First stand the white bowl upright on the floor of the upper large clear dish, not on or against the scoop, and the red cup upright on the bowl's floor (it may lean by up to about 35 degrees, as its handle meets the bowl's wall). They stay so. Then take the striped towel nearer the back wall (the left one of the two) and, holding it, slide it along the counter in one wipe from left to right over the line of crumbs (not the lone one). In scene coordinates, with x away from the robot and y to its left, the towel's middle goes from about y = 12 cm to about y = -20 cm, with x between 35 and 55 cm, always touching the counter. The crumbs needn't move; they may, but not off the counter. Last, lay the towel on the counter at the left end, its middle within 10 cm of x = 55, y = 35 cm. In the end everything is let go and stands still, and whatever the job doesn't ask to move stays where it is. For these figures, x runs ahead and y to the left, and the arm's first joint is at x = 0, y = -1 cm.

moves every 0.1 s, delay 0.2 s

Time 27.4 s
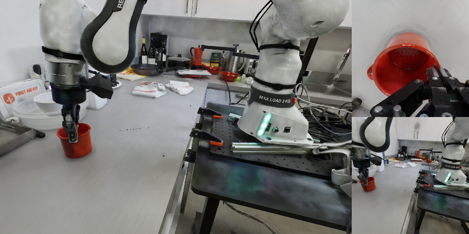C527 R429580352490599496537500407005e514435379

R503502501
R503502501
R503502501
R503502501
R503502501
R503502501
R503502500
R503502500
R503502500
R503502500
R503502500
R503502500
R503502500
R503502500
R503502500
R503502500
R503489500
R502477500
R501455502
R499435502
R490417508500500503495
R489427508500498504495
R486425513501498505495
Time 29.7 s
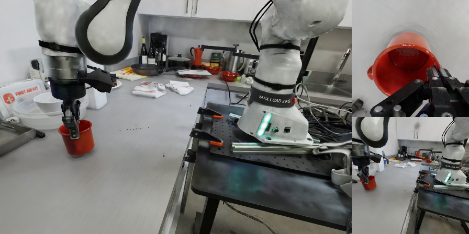C527 R429573353493600497535499406005e517432380

R479434522502497505495
R469437531502497506495
R463449536502497506495
R460460537502497507495
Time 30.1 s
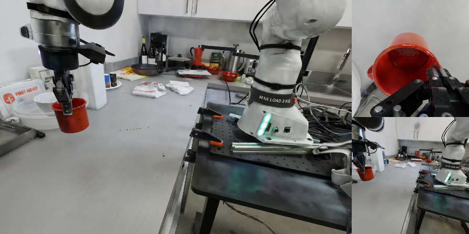C527 R425557359492600500535503407005e524426381

R461471535502497506495
R461479533503497506495
R458485532503497506495
R457489532504497507495
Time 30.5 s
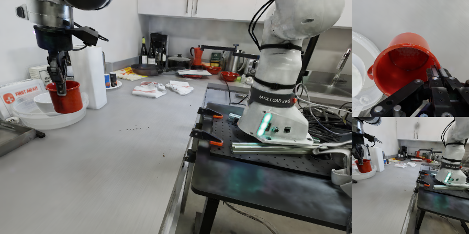C527 R416550370488599502535506406005e524426384

R455490534504496507495
R454490535504496507495
R453489534504496507495
R452488534504496507495
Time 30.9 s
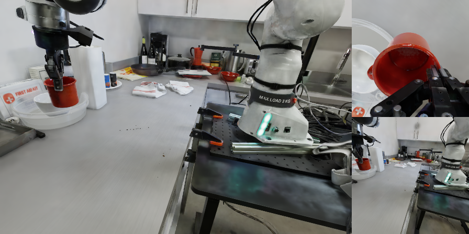C527 R407552380486599506534510407005e519430386

R454488532503496507495
R458487528503496507495
R462486524503496506495
R470484516503496505495
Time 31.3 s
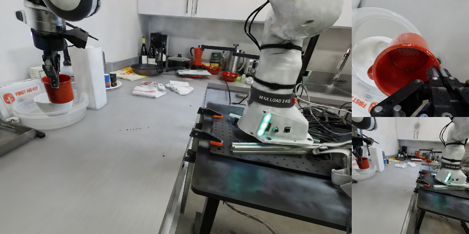C527 R398554390483598508534514407005e514435388

R473483512502496505495
R476482510502496505495
R477481511502497505495
R479481511502497505495
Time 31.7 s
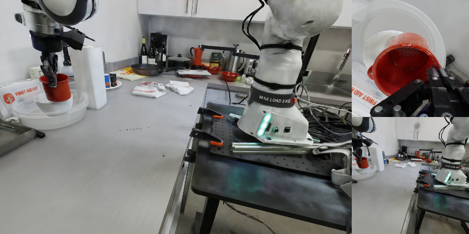C527 R393555395481598510534516407005e511439390

R480482510502496504495
R480482509502496504495
R480482509502496504495
R480481508502496505495
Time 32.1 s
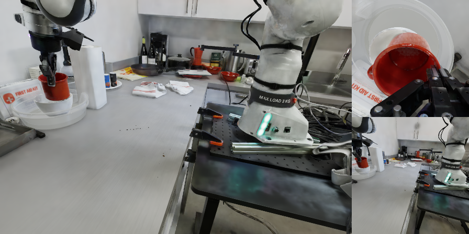C527 R391555398481598510534517407005e510441390

R483481506502496505495
R485481504502496504495
R487480503502496504495
R487480502502496504495
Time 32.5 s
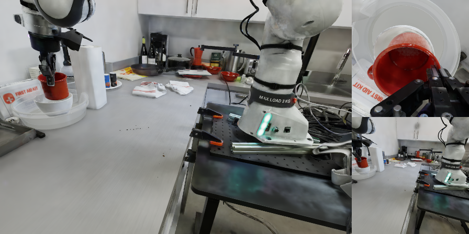C527 R389555399480597511534517407005e509442391

R488480501502496504495
R488480501502496504495
R490482501501497504495
R494486500501498503495
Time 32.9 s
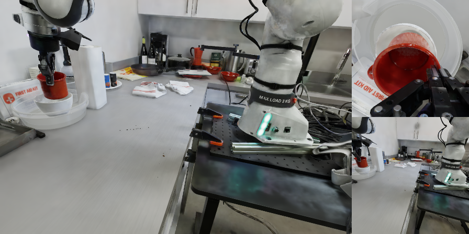C527 R387554400479597511535518408005e509442391

R498491499
R501495498
R502498498
R503501499
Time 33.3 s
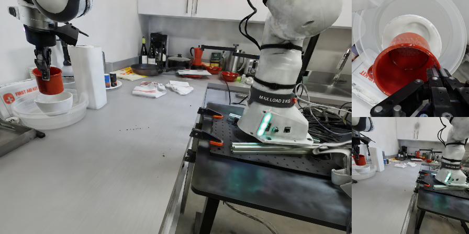C527 R385550400476596512536520409005e509442390

R504502500
R504502500
R504501500
R503500499
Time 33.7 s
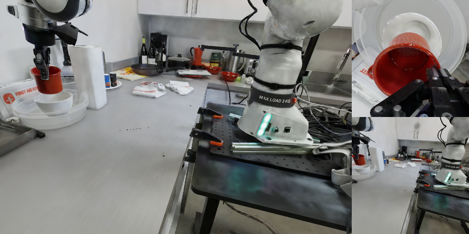C527 R385550400476596512536521409005e509441390

R502499499
hold
hold
hold
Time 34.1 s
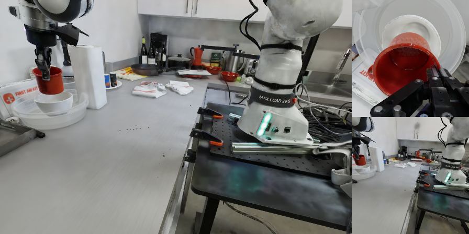C527 R386550400476596512536521409005e510441390

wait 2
R499513500
R499525500
R498535500
R495540501
R493539501
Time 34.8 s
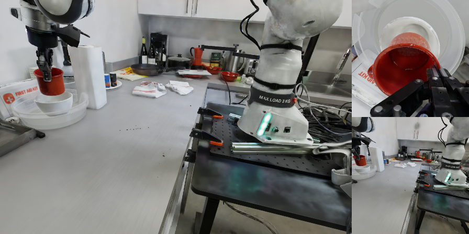C527 R387554400476596512537520409005e509442390

R492531500
R491525500
R490520501
R489517501
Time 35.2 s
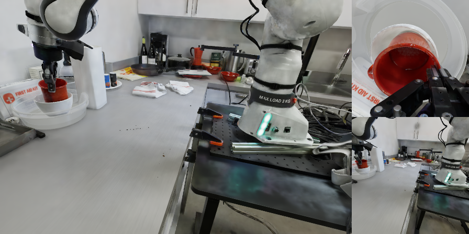C527 R388563400477597511537519409005e507445391

R489516502
R489515502
R489515502
R490515501
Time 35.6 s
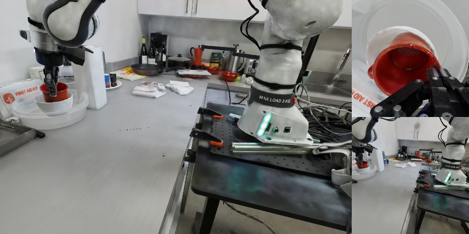C527 R388566400476597511537519409005e506447391

R490516501
R490514500
R490512500
R491510500
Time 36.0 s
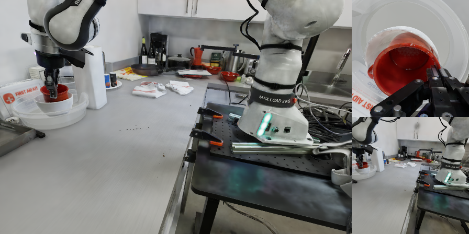C527 R388568400476597511537519409005e505448391

R491509500
R491508501501501500525
R491508501501501500525
R492507501501501500523
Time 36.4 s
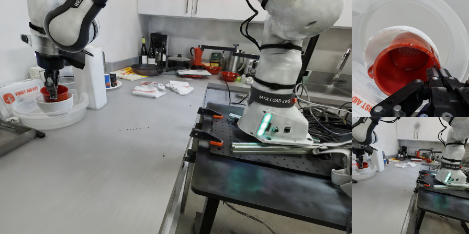C527 R387569400476597511537519409006e504449391

R494506501501501499513
R497504501
R499502501
hold
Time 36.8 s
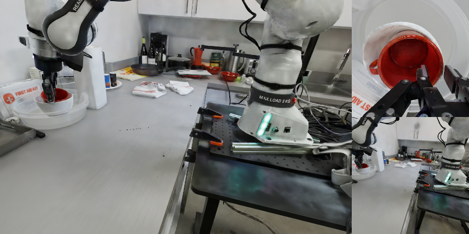C527 R385571400476596511536520409030e503451391

R502498501
R503498501
R503499500
R503499500
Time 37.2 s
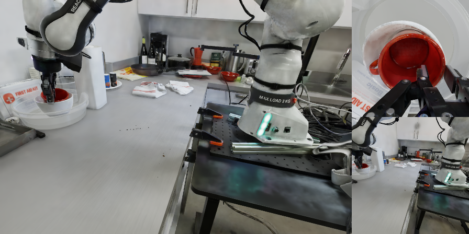C527 R384571400476596512536520409030e502452391

R503499500
R503499500
R503499499
R503499499
R503499499
R503499499
R503499499
R503499499
R502498500
R502498500
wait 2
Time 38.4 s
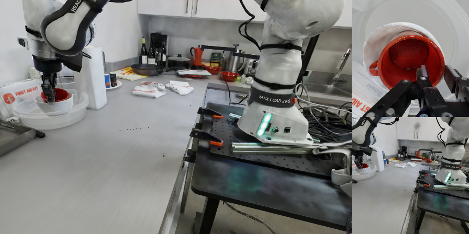C527 R385571400477597512536520409030e503452391

hold
hold
hold
hold
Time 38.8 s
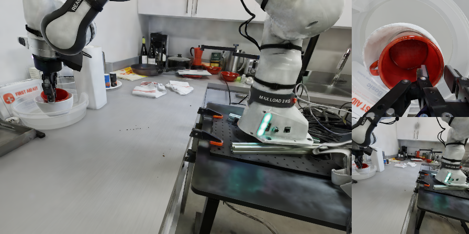C527 R385570400477597512536520409030e504450390

R503487498
R506472497
R519454497500502500500
R531441497500504499500
R544451500499507498500
R553466504498510498500
R558483508498511498500
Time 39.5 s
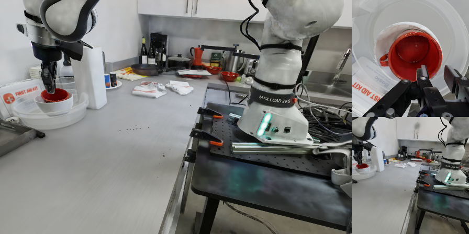C527 R389557401476596514534521408030e509442390

R546494508498509498500
R543499508498509499500
R541499509497510500500
R544499510497512500500
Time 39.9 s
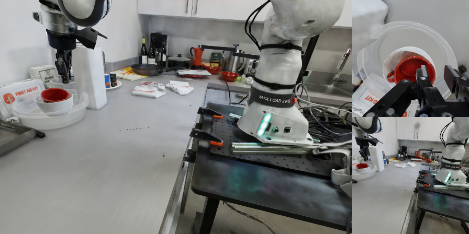C527 R404553404481597516526521406030e518431389

R535498508498509501500
R534497511498510501500
R534497514498511501500
R537498519498512501500
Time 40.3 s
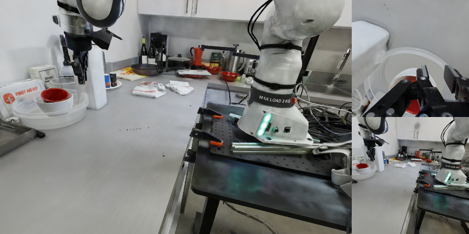C527 R416553408485597517517520403030e524427388

R528498515498510502500
R526498519498510502500
R525499523498511501500
R527500528497512501500
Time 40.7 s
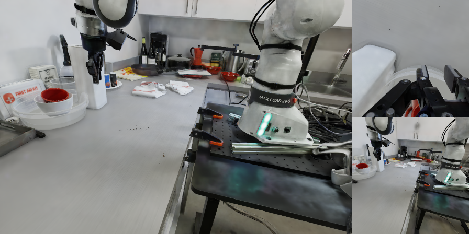C527 R427554414488598518507519402030e529423389

R519499523497510501500
R517500526498510502500
R515500529498511502500
R517502534498512502500
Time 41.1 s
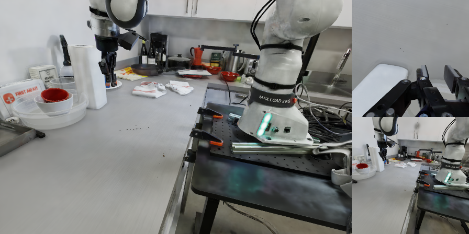C527 R436554423492598518497518402030e532421391

R511501527498510502500
R509502530498510502500
R508502532498510502500
R509503537498512501500
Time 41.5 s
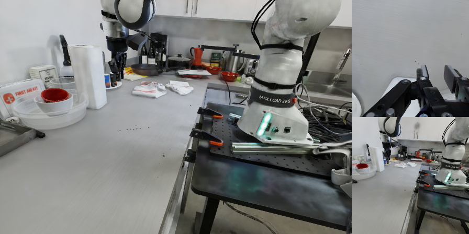C527 R442556433495598519486518403030e534421393

R505503531498509501500
R504505533498509501500
R503506536498510501500
R503508542497511500500
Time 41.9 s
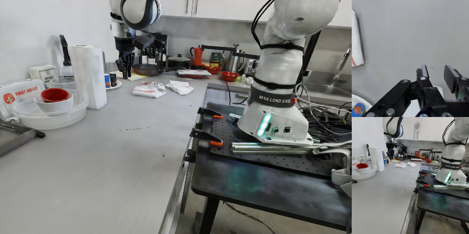C527 R447556443496598518476517404030e535421395

R499508536498508500500
R497509539498508500500
R497510541498508499500
R498510546498509499500
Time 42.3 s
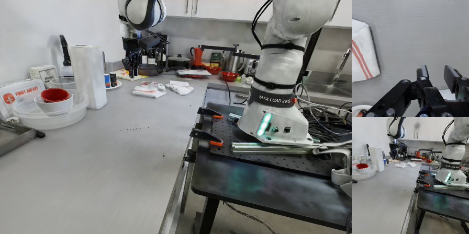C527 R452557453498598517465516407030e535422398

R496509539498506499500
R496509541498506499500
R496510542497507499500
R498511547497508499500
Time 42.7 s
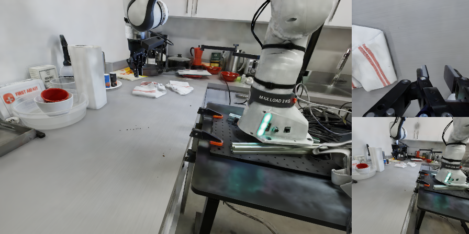C527 R455559464501599516456515411030e533424402

R496510540497506499500
R497511542498506499500
R497511544497506499500
R498511548497508500500
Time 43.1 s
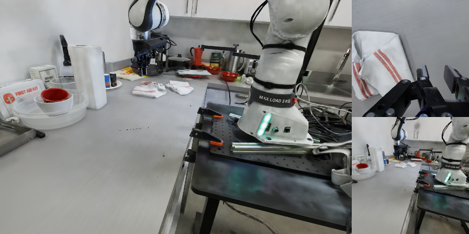C527 R459560475503599515448514416030e531427406

R496510541497506500500
R496511543498506500500
R497512544497506500500
R498513548497508500500
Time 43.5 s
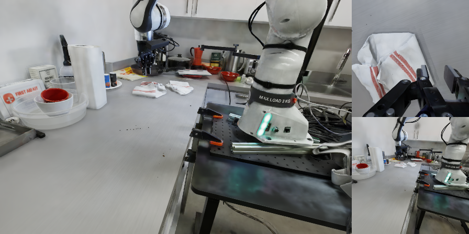C527 R463561486505599513440514421030e530430411

R496512541497506500500
R497513543497506500500
R496513543497506500500
R496512543497506500500
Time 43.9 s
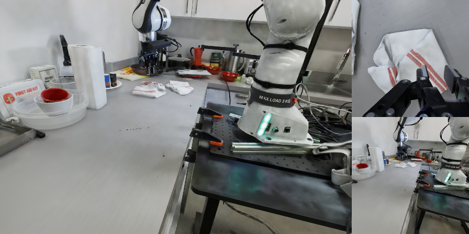C527 R466563497507599511433513427030e528434416

R496512542498505500500
R492511531498503501500
R491511526498502501500
R490511522498502501500
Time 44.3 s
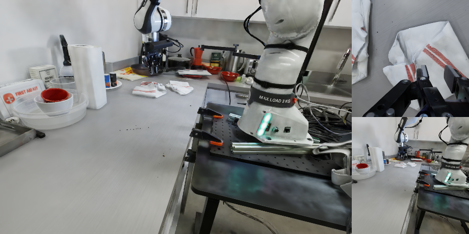C527 R469564507509599510427513433030e527438420

R491510521498502501500
R492509520
R492509519498501501500
R492509517
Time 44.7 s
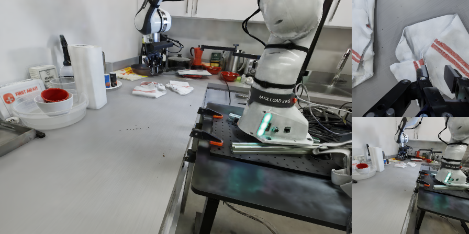C527 R470565512509599509425513435030e526441423

R492509516498501501500
R492509516
R491509515498501501500
R490508512
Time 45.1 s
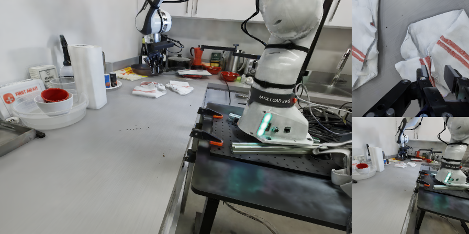C527 R470565515509599508424513437030e526443424

R489508509
R489508507
R489507506
R490507506
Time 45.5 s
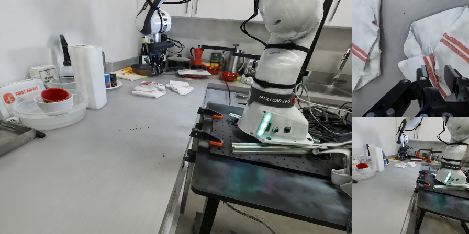C527 R471566516510599508423513437030e525445425

R490506506
R492504506
R495501504
R497499502
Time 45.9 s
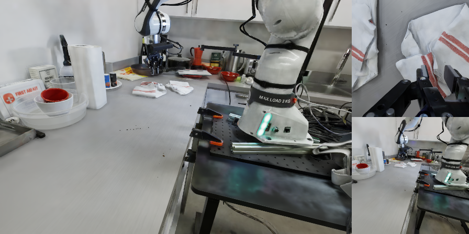C527 R469568517509599507423512438030e524447426

R499497500
R500497498
R500498498
R501499497
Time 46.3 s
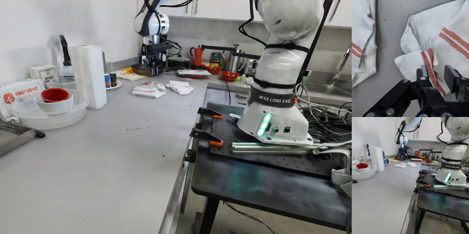C527 R468568518509599507423511437030e524448427

R501499497
R502498498
R502498498
R502498498
R502498498
R504509501
R507520504500501500500
R508529505
R506534507
R503535508
R499527507
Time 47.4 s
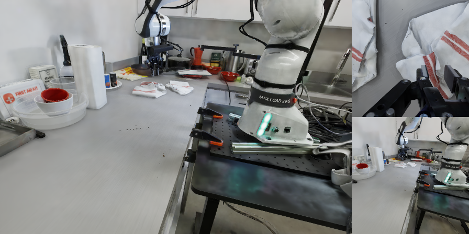C527 R471572518509599505423511437030e524450428

R497523508
R495518508
R495517508
R495516509
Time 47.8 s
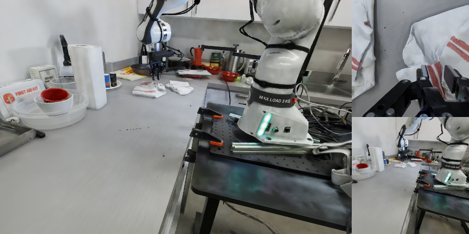C527 R472578518510599505423511438030e523452430

R495517509
R495515509
R494515510
R494514510
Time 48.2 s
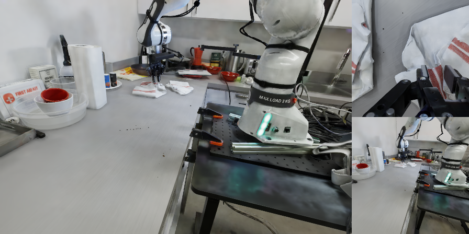C527 R472581518510599505423511438030e523454431

R494513510502500502470
R494511510502500502470
R494509510502500501474
R495509510502500501482
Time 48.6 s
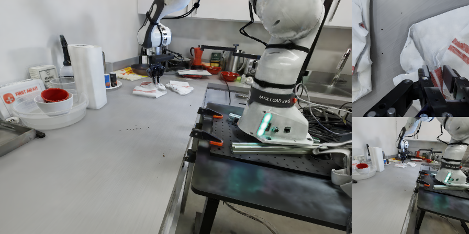C527 R472582518509599504422510438018e523455431

R496510509502500501482
R497510508502500501482
R497509506
R498507504
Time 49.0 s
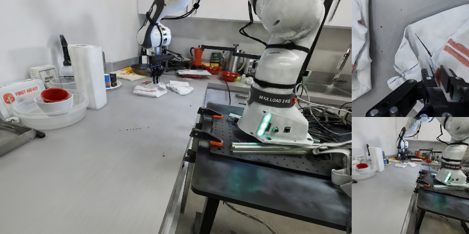C527 R471583519509600505422510438017e523456431

R498506502
R499505501
R499505501
R499505501
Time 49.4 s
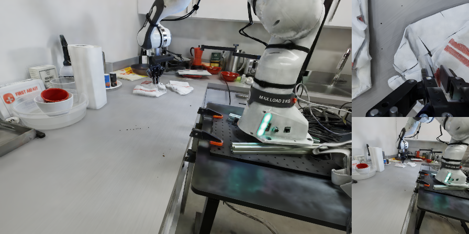C527 R471583520508599506422510438017e522457432

R499505501
R499505500
R499505500
R500504500
R500504500
R500504500
R500504500
R500505500
R500505500
R500505500
R500504500
R499490499
R499475498
R499452496
R501431493
R503416482499499498490
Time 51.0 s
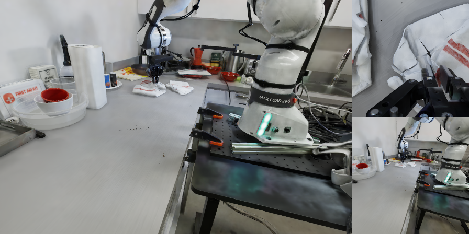C527 R470581522507599507422510438010e523455431

R506430479498499498490
R508429470498499497490
R511440452499498496490
R511444437499497496490
